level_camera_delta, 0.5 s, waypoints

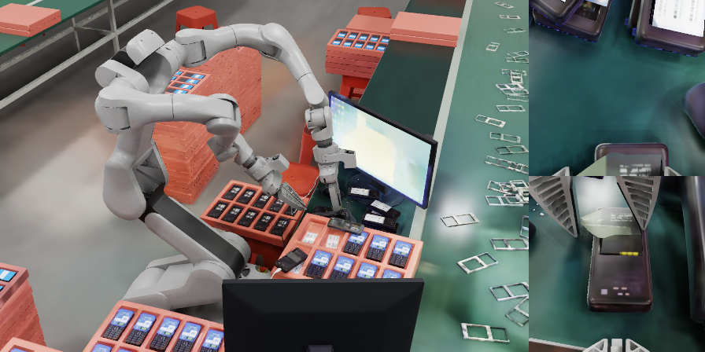R 130 1247 1633, 72 68 -14, -18 -1 -98, 7. L 259 1241 1620, 22 95 -21, -19 -17 -97, 51. Camera 1266, 0 56 83, 100 0 0

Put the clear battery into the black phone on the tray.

R500500500500500500493 L501499504501499500495
